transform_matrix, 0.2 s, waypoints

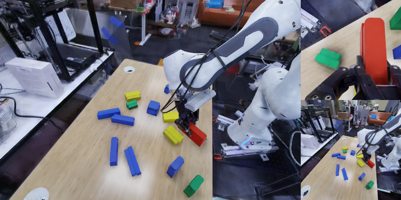R 315 135 144, -41 37 -83, 65 76 2, 32. Camera 467 513 693, 7 -69 -72, -98 -16 5
matrix: -0.641 0.647 -0.412 0.315 0.529 0.762 0.374 0.135 0.556 0.022 -0.831 0.144; gripper: 0.032

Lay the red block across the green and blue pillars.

matrix: -0.640 0.643 -0.420 0.319 0.531 0.766 0.362 0.169 0.555 0.009 -0.832 0.154; gripper: 0.000
